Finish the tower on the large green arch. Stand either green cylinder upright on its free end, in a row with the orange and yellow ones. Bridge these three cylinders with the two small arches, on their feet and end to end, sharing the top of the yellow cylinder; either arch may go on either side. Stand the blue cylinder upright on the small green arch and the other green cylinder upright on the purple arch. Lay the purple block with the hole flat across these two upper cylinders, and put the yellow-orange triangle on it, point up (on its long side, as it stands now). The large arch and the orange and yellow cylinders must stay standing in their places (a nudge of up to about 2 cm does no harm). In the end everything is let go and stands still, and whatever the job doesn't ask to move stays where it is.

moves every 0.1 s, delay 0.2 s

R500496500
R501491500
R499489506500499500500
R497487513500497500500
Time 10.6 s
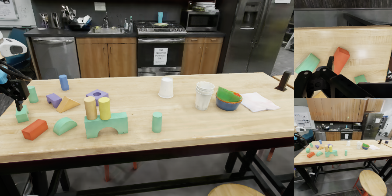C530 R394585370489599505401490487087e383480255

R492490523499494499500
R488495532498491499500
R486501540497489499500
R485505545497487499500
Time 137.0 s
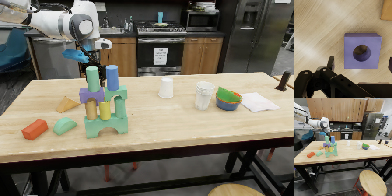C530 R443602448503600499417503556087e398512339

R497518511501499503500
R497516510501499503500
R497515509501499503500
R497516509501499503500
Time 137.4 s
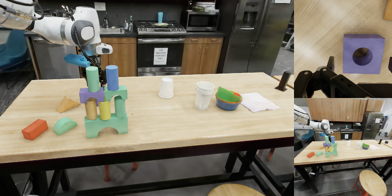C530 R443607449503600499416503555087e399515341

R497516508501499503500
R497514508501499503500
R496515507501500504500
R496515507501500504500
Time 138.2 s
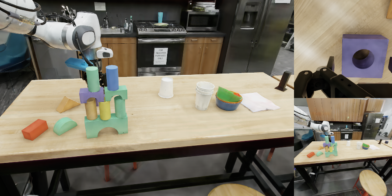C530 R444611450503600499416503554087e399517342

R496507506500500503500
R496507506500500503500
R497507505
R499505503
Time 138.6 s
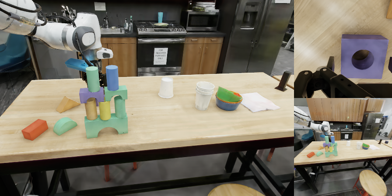C530 R443612450502600499416502554087e399517343

R500502501
hold
R499498499
R498498498
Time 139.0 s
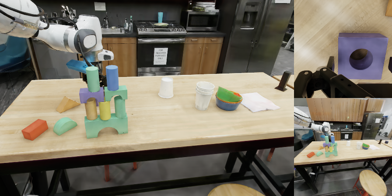C530 R443614452500600500416500554087e400519344

R498499498
R499500498
hold
hold
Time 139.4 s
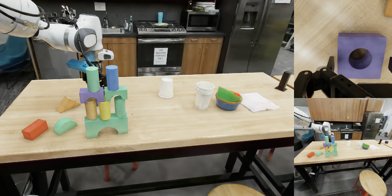C530 R443613452500600499416500554087e400520344

hold
R500501499
R500503499
R499506499
R499509499
R499511499
R500512500
R500510500
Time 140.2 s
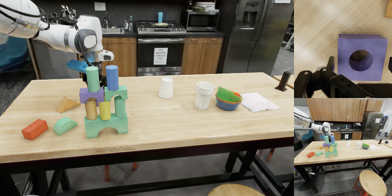C530 R443615451500600499416500554087e400520344

R500510501
R500510502
R500508503
R501509503
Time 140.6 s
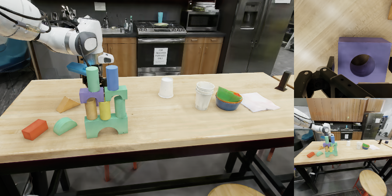C530 R442617451499600497416501554087e400521345

R501509504503501499500
R501507504503501499500
R501506504503501499500
R501504503
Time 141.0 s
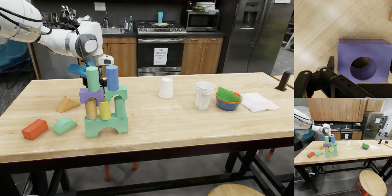C530 R442619451499600497416501554087e400522345

R501503503
R501502503
R501502503
R500502502
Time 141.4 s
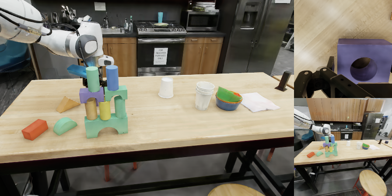C530 R442620451499600498416501554087e400522345

hold
hold
R499498499
R499497498
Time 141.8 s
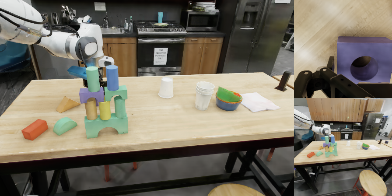C530 R443621452500600500416500554087e400522345

R499497498
R499497498
R499498499
hold
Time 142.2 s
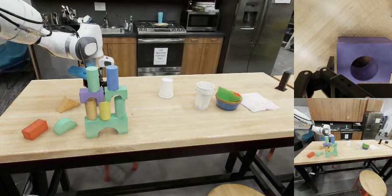C530 R443621452500600500416500555087e400522345

hold
hold
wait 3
R500500500500500500460
R501500500500500500460
